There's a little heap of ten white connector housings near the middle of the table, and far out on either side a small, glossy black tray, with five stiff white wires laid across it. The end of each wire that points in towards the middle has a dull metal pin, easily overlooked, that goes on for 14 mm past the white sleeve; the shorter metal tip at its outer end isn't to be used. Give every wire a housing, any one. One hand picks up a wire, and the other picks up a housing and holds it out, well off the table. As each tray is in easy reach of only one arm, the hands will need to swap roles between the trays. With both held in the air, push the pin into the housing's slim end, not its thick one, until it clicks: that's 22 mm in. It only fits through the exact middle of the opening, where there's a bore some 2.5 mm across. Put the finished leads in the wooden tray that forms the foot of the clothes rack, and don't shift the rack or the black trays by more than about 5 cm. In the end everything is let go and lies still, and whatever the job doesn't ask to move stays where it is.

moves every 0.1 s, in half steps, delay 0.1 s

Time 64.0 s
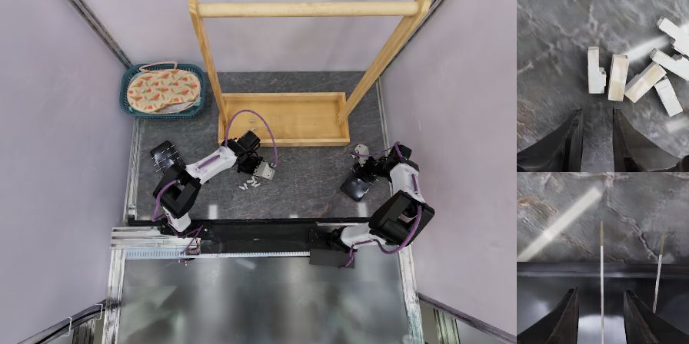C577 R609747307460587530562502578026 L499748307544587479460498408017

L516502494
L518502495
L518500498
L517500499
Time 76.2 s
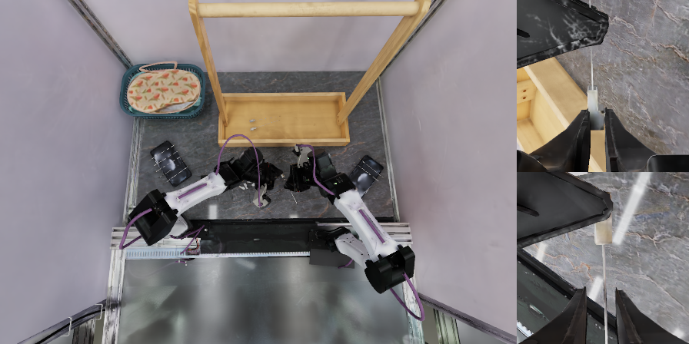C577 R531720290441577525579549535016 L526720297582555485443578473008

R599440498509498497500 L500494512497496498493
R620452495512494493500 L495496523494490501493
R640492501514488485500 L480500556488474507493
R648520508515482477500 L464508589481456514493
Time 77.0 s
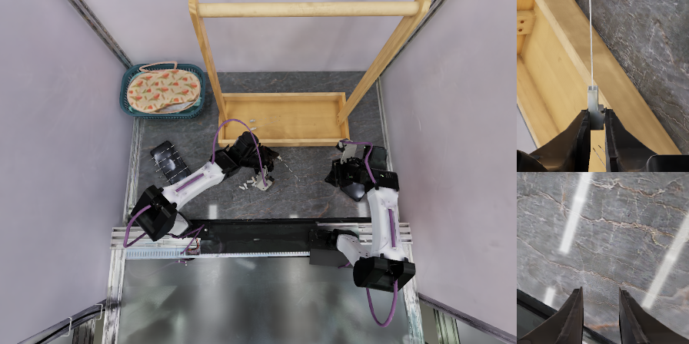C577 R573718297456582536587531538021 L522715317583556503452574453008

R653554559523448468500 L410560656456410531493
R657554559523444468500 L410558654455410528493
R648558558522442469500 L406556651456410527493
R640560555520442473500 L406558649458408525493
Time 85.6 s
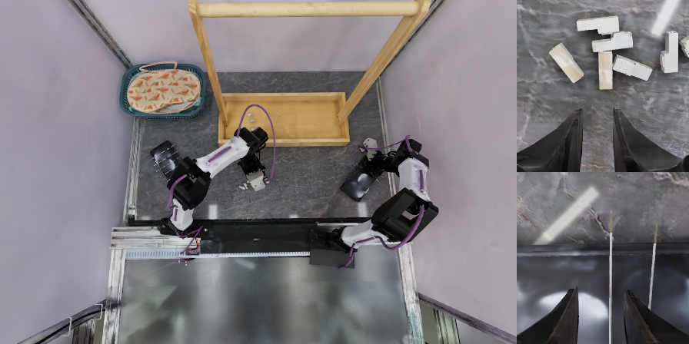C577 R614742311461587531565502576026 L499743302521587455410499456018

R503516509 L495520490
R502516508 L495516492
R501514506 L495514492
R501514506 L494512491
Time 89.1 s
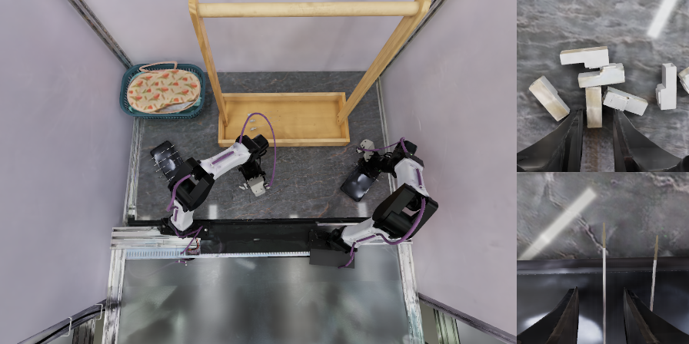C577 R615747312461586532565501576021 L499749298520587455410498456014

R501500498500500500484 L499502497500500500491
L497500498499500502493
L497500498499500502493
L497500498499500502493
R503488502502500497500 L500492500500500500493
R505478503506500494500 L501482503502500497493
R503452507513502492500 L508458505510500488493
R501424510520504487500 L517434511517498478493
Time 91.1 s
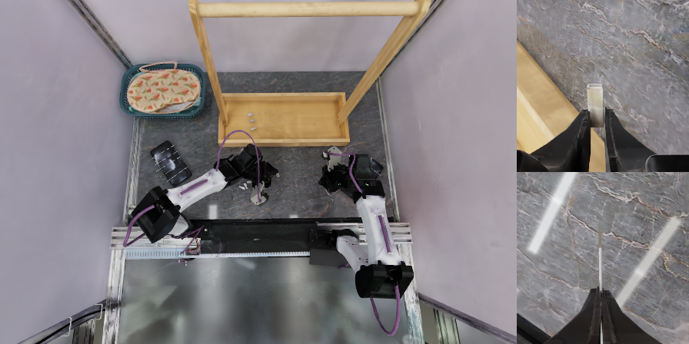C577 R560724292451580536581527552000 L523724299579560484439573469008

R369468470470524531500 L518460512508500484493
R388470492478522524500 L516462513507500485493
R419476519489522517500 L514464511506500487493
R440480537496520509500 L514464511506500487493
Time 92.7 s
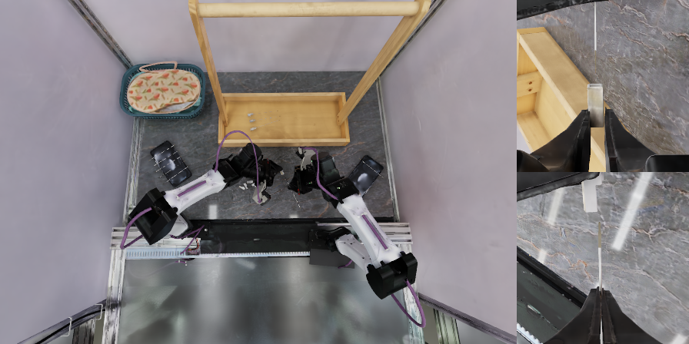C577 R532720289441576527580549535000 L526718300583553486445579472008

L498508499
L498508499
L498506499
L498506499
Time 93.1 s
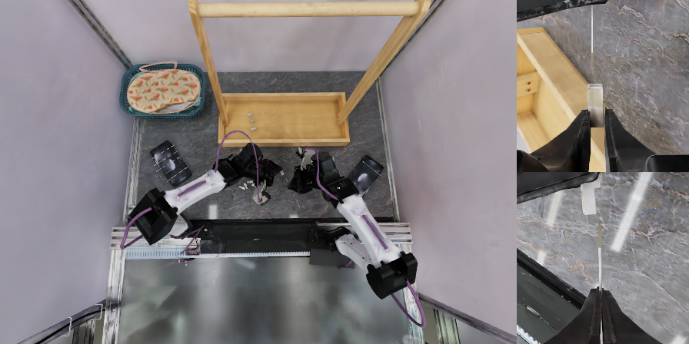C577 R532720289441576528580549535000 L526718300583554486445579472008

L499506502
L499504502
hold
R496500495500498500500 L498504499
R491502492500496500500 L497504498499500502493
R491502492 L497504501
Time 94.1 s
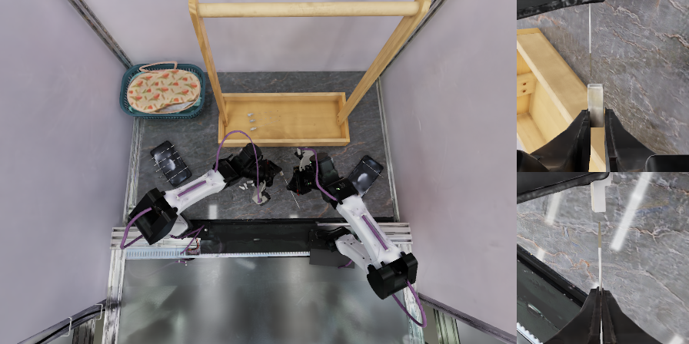C577 R531719288440576527579549536000 L525719300583554485444578471008

hold
L502498504501500498493
L503496502502500497493
L503496502
L502498501
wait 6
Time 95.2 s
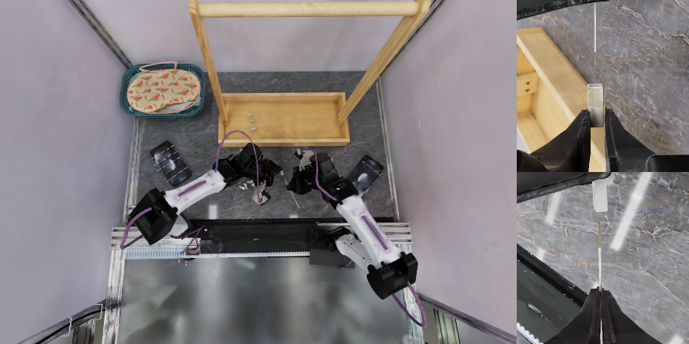C577 R531719288440576527579549536000 L526718300583554486445578472008

L498504496
L498506496
L496506495
L495508497
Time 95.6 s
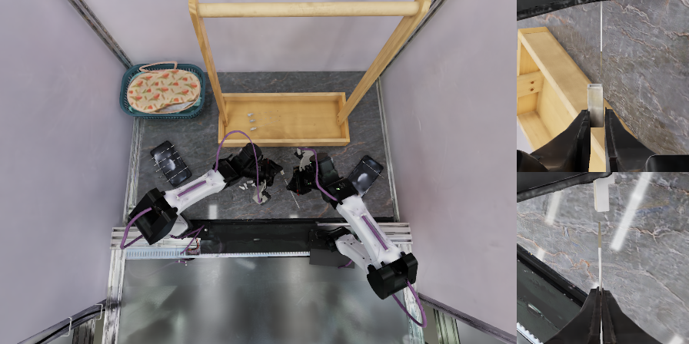C577 R531719288440576527579549536000 L526718300584553486445579473008

L496506495
L498504496
L498500499
hold
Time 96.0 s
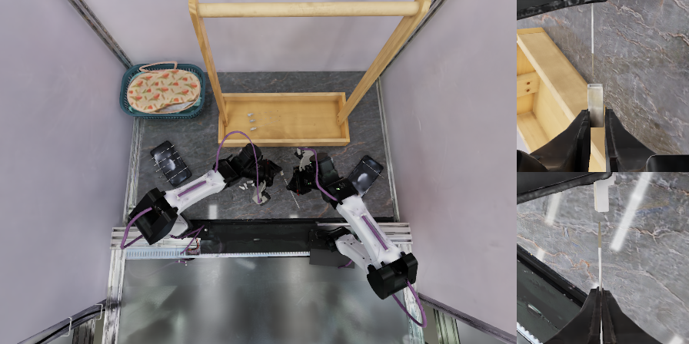C577 R531719288440576527579549536000 L526719300583553486445579472008

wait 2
R502502501 L503496502
R503502502 L504494505502500497493
R503502502 L502496504
R503502502 L502496504501500498493
R503502502 L501498503
R503502502
R503502502
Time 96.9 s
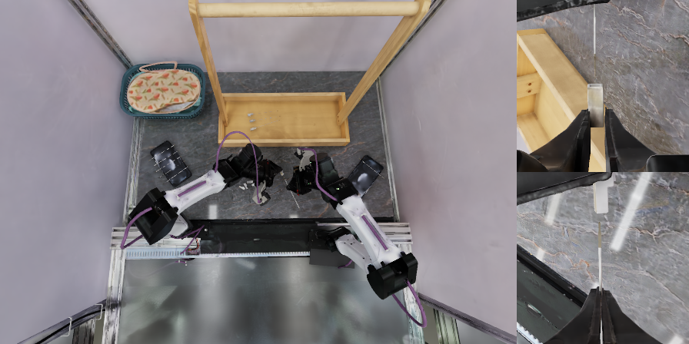C577 R531719288441576527579549536000 L526719300584553486445579473008

hold
L504500493500502500493
L508500484500504500493
L508500484
L505500489
L505500489
L505500489
L505500489
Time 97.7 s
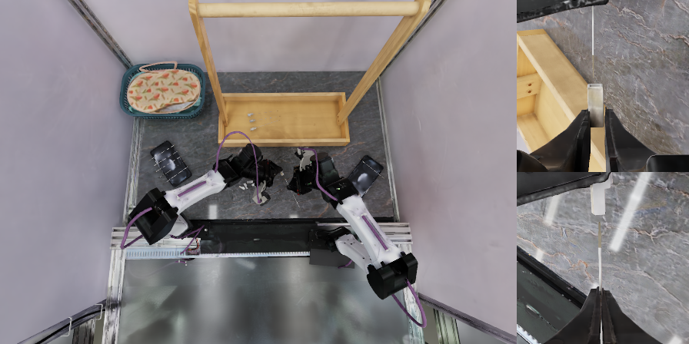C577 R532719288441576528579549537000 L526719300584553485445579473008

L505500492
L502498497
hold
hold
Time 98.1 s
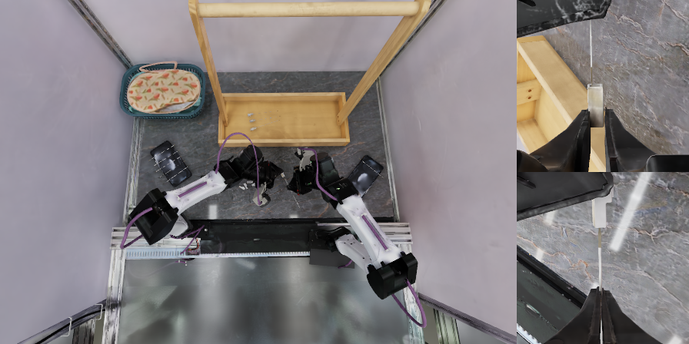C577 R532720288440576527579549537000 L527719298583553484445579473008

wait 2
R496500507
R492500516
R490500522
R488494530
R486480548512504500500 L508492488498506496493
R484472561519506503500 L512488474494512494493
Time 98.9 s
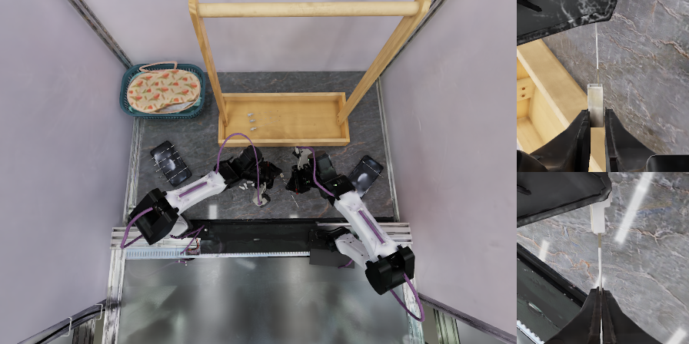C577 R530722289440576524578551536000 L526720298583554485444578472008

R481454581532508506500 L517486449488522492493
R478440596542510508500 L520484425482530491493
R476422613553512513500 L522482400476538489493
R472402635566514516500 L524480375468548487493
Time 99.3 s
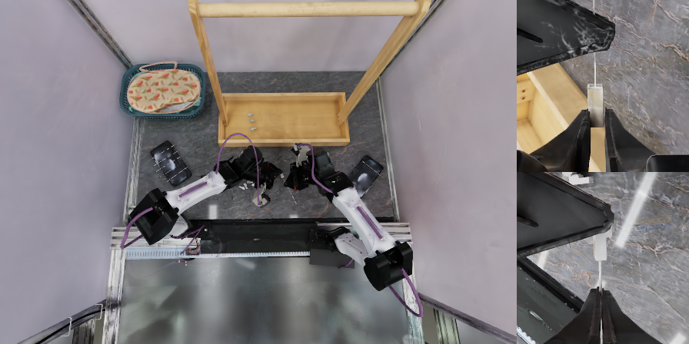C577 R529721292439575525578551537000 L526720298583554484444578472008

R473404630564514515500 L522480378470546488493
R474404628564514515500 L522480381470546488493
R474404628564514515500 L521480383470546488493
R474404628564514515500 L522480381470546488493
R481430595546512511500 L517484418480532490493
R490456560530508505500 L513488454488518492493
R496468536518506502500 L510488478494510494493
R501482513507504500500 L506490499501502496493
R504484505506504499500 L505490503502502497493
R507488497502504497500 L503490509504500498493
R507488500502504497500 L505490508
R507488500502504497500 L505490508
R507488500502504497500 L505490508
R507488500502504497500 L505490508
R507488500502504497500 L505490508
R507488500502504497500 L505490508
R507490500502504497500 L503490507
R504492501 L502492508
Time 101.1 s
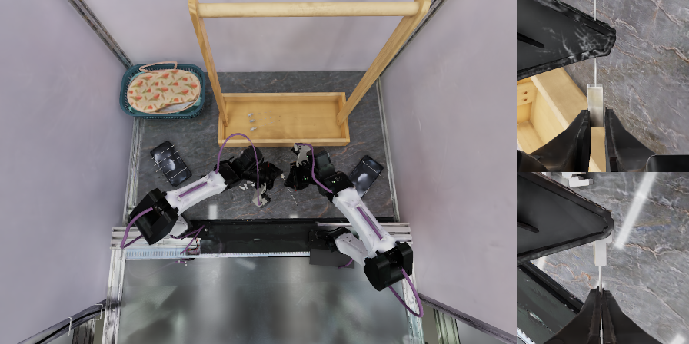C577 R529721292439575526578551537000 L527720297583553483444578473008

R504494501 L500496507
L499498504
hold
hold
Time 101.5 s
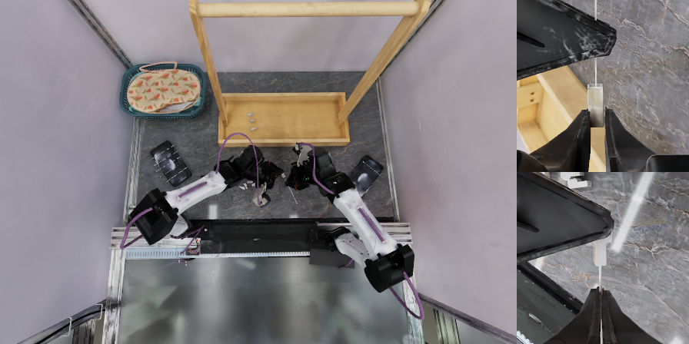C577 R530720292440575527579550537000 L527718298583552483445579474008

L499504502
L499504502
L499504502
L499504502
L499504502
L499504502
L499504502
R500502500500500500517 L499504502
R500502500500500500517 L499504502
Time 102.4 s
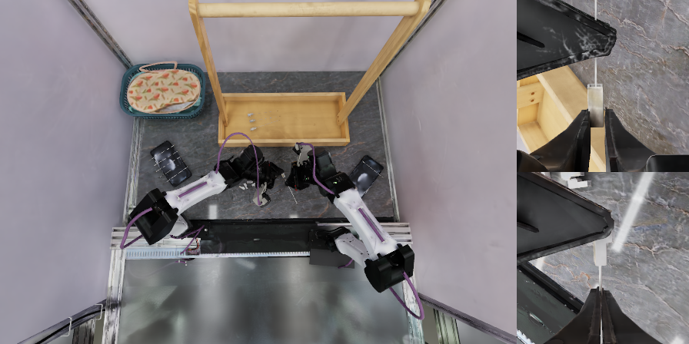C577 R530719292440576527579550536001 L527718298583553483445579474008

R498502499500500500514 L499504502
R495498504
R493496507
R495496508 L501502496
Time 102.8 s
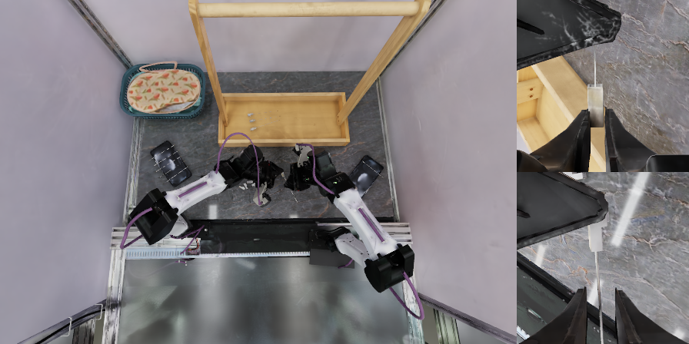C577 R531720291442577526580549535016 L527719298583553485445579474008

R495496508
R501488506
R506482502
R530464494
R553448489502498501500
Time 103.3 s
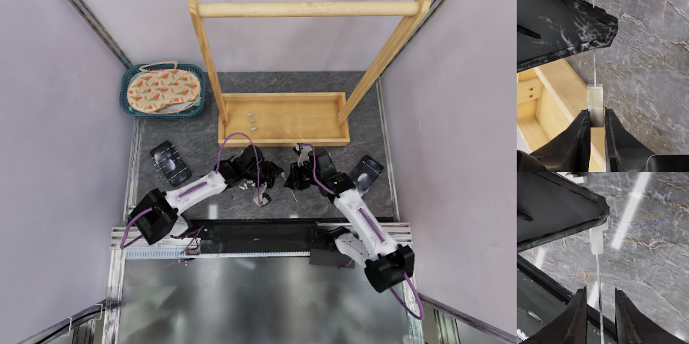C577 R531720292441576527580549535016 L527719298583553485445579474008

R589444488504496498500 L496502509493494503493
R611448486506492494500 L493504522488486504493
R633480493509490487500 L485508557474468511493
R641508499510486480500 L474512591459450519493
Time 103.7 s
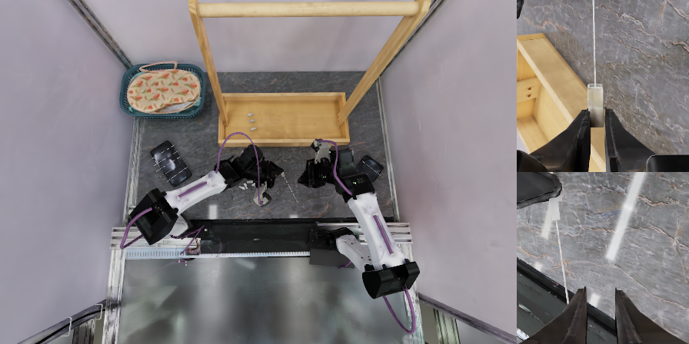C577 R546712294445576534583546532016 L527718299583554485445578471008

R643532512512480474505 L463518631443426525493
R641542525514474471505 L451528652430410531493
R641548537514466471506 L443536658420400531493
R644550543517462470500 L435542658415396531493
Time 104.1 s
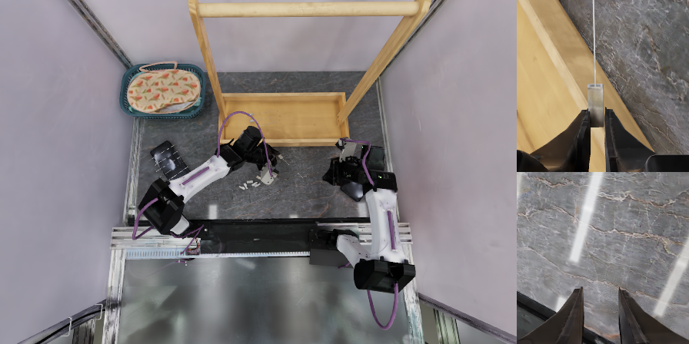C577 R570717298455581538588533533020 L524718319581558499453563438008

R645548549517456470500 L431546653415392528493
R646548550518452469500 L429546647414390525493
R647546553517446470505 L432552635419394521493
R650548552517444470505 L432558623423400519493
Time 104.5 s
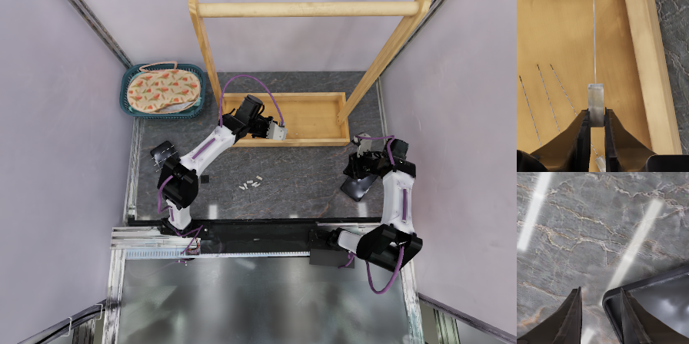C577 R591724305460584538587521544022 L519720344573567512483536408008

R637552546514444475505 L441578588436416518493
R621556538511446479500 L449594560447432516493
R583556523507454485500 L460606522462454514493
R555554512504462491500 L474604507477472509493
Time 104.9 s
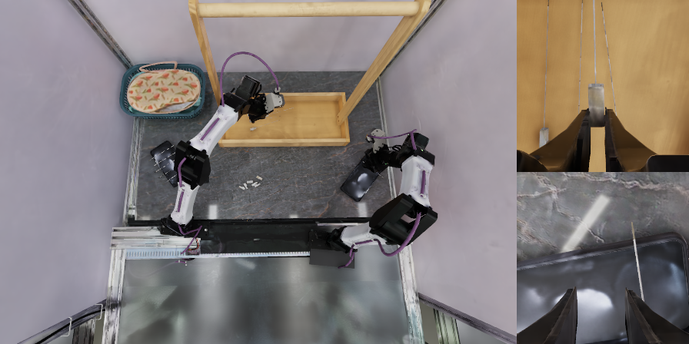C577 R614732315464586537578506562028 L512729364562576520523507403008

R525540502501472496500 L484582502488484507493
R510530499501482498500 L488570504495488504493
R504516501501488498500 L491554511501492503493
R501510498500494500500 L492546509501492503493
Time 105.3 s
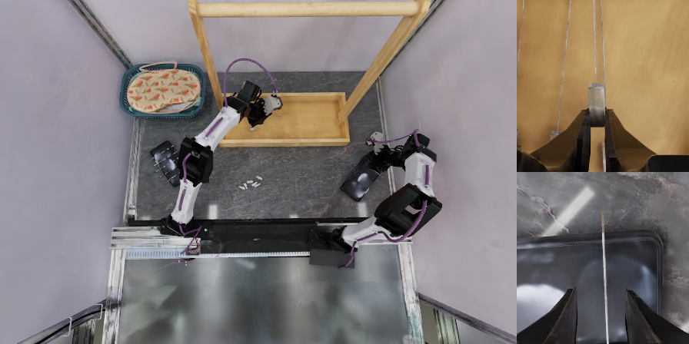C577 R621739316463587534568501573028 L510741363558580517531498405008

R499510494 L491536511501494503493
R495510492495496504500 L492530509501494503493
R495510490495496504500 L488528507499494504493
R495510490495496504500 L488528504499494504493
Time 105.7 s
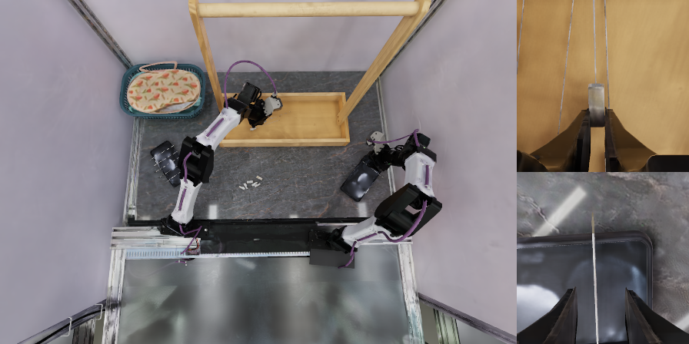C577 R622739317464587535568498574028 L510743364559579518532498405008

R495508490494498506500 L488528504499494504493
R494506491494498506500 L488528504499494504493
R495502492 L489524502499496504493
R497496498 L492514505
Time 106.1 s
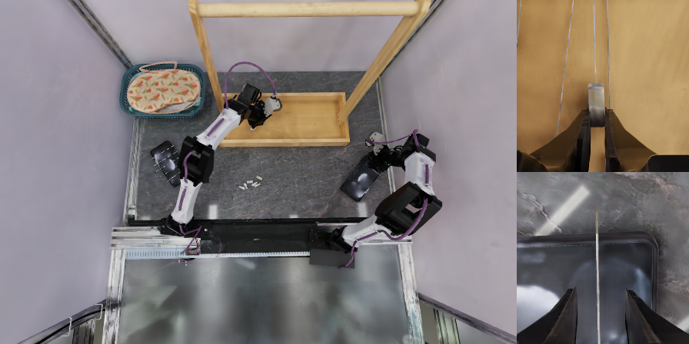C577 R621741316463587533566501575028 L509745364558580519533498406008

R499494502 L495506504
R499494502 L496502502
R499496502
hold
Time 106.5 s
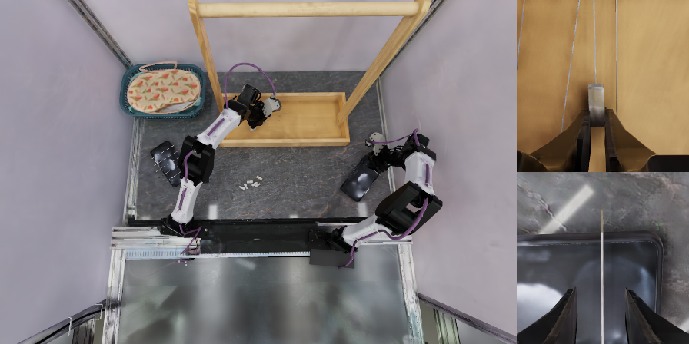C577 R621741316462587532566502575028 L509746365557580520534499406008

hold
hold
L501496498
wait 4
L501496498500500500514
L500496500500500500514
L501496498500500500512
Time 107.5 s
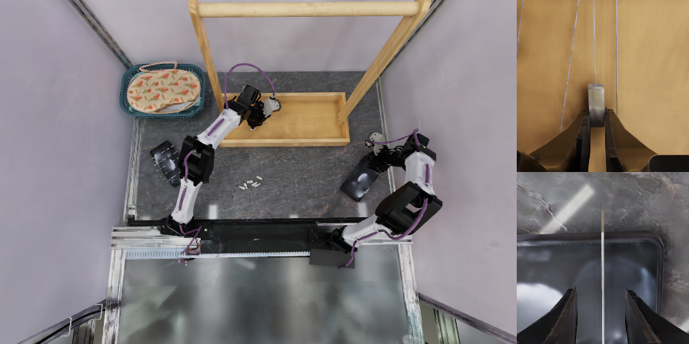C577 R621741316462587532566502575028 L508747364556580520534499406009

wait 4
L500482500501500498500
L502466501505500496500
L503426502512502493508
L504384501519502489508
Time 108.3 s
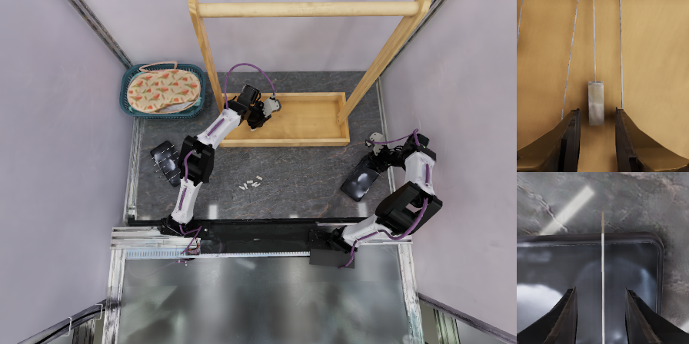C577 R621741316462587532566502575028 L508747364556580519534499406022

L505350477523516494511
L504326453528530497506
L504346405524556511505
L503380364518576524500
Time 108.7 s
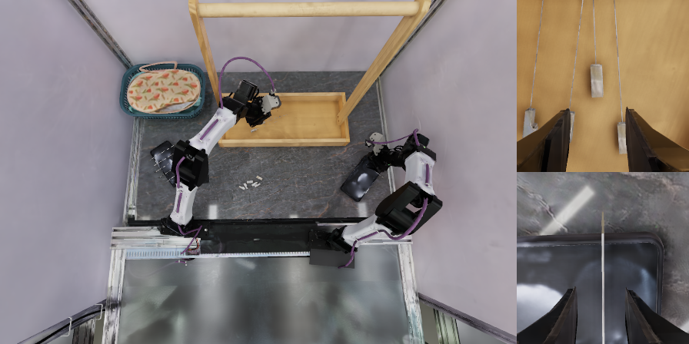C577 R621741316462587532566502575028 L507731362558578523530506405034

L499428325508596532500
L489462307503608535500
L462498309499610531494
L438524312494610527494
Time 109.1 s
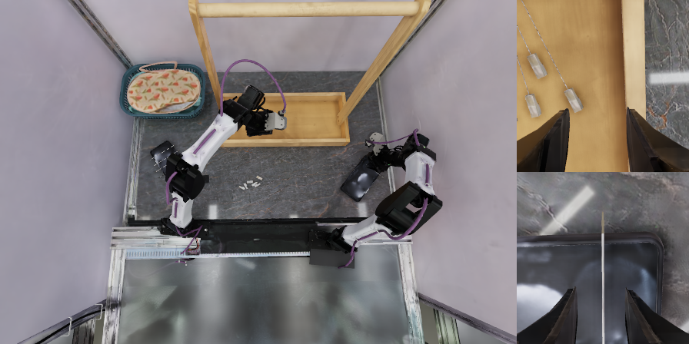C577 R621741316462587532566502575028 L508720341552585504489512401034

L424548320490608520490
L425556329488606511494
L433562342486600503491
L443562353486594496495
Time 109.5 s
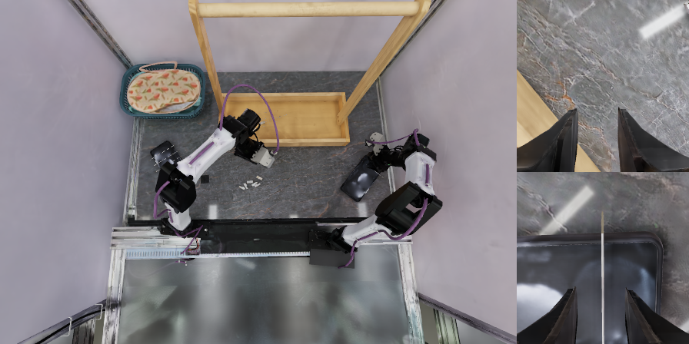C577 R621740316462587532566502575028 L495730315535591476444500417023

L463554388488576490495
L477548414489560488500
L497530450494540487500
L507520471497526486500
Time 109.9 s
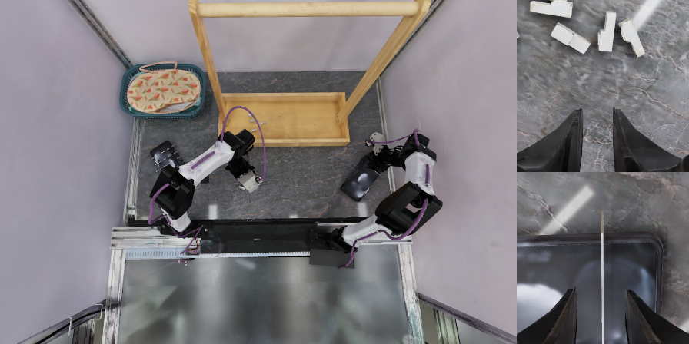C577 R621740316462587532566501575028 L487740299523589460420494440018

L513506480498516489500
L512498482497512491500
L509496479495508492500
L507494478493508493500
